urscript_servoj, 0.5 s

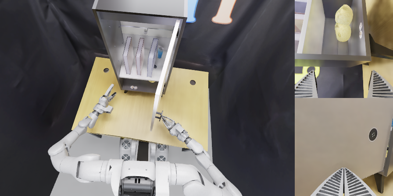R joints -118 -57 -6 -108 34 31 19, 366 -145 226, 69 70 -17, 71 -70 2, 0. L joints 64 65 50 -84 31 -8 35, 598 264 203, 89 -44 -10, -12 0 -99, 119. Camera 51 -27 1420, 37 0 -93, 4 -100 1
servoj([-2.0508, -0.9977, -0.1037, -1.8805, 0.5964, 0.5454, 0.3275]) # right
rq_move(255) # right
servoj([1.1152, 1.1302, 0.8642, -1.4634, 0.5452, -0.1411, 0.6122]) # left
rq_move(1) # left

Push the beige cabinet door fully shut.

servoj([-1.9668, -0.9233, -0.2110, -1.9927, 0.4836, 0.4004, 0.1878]) # right
servoj([1.1152, 1.1316, 0.8642, -1.4648, 0.5428, -0.1411, 0.6122]) # left
rq_move(0) # left
